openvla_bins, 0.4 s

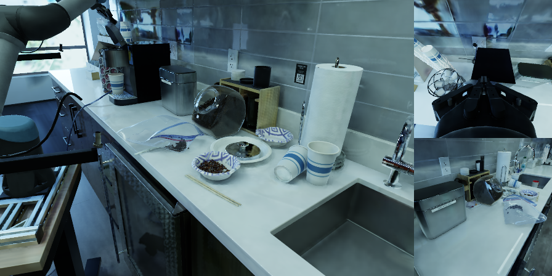R -513 -639 1486, 53 47 71, 65 31 -69, 1. Camera 460, 1 -92 -40

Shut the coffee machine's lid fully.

116 141 125 128 128 128 1
